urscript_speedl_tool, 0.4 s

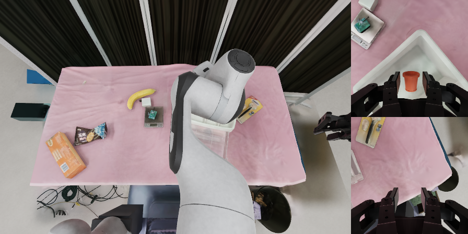R 483 490 134, 0 100 0, 88 1 -47, 35. L 106 608 311, -14 97 18, 80 0 61, 36. Camera 839, 0 93 36, 100 0 0

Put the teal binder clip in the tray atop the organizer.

speedl(in_tool([0.000, 0.000, 0.000, 0.00, 0.00, 0.00]), a=5) # right
rq_move(149) # right
speedl(in_tool([0.001, -0.003, -0.042, 0.00, 0.00, 0.02]), a=5) # left
rq_move(147) # left
